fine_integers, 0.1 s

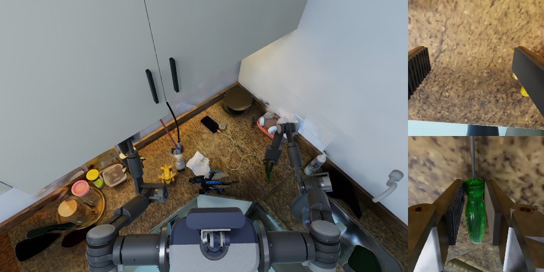R 496 -388 26, -29 2 -96, -7 -100 0, 19. L 443 415 157, -9 -1 -100, 64 -77 -5, 70. Camera -87 35 1383, 53 -1 -85, -2 -100 0
49629,-38774,2588,-30983,1125,4644,1903,44329,41498,15678,-29279,-10649,1295,6976

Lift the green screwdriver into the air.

47940,-38698,2821,-30980,1124,4661,0,44326,41496,15669,-29277,-10646,1302,5354
